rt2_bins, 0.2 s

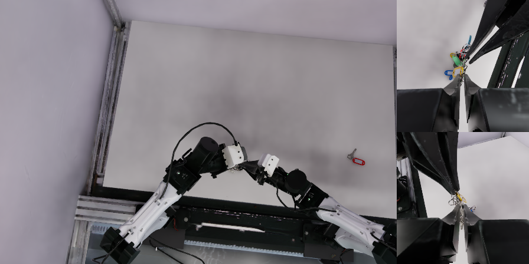R 198 46 203, 38 92 -14, 92 -38 0, 1. L 200 93 211, 30 -75 -59, -92 -38 2, 3. Camera 11 173 1369, 23 3 -97, 11 -99 0

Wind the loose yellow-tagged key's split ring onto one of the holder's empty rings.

0 128 128 128 128 128 128 255 129 125 126 128 129 127 255
